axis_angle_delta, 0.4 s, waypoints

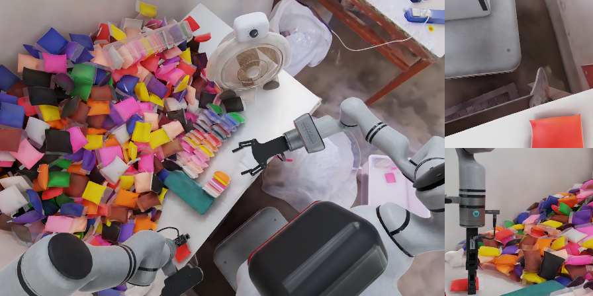R 272 -98 114, 29 93 -23, 96 -29 5, 63. L 205 203 15, -1 0 -100, 9 100 0, 63. Camera 180 42 849, 21 -16 -97, -61 -79 0

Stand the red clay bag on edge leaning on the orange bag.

right position: -0.2 -1.4 1.4; rotation: 0.92 -0.04 -0.40 12.6; gripper: 6.4
left position: -0.1 -0.1 -0.2; rotation: -0.45 0.89 0.00 0.1; gripper: 6.4
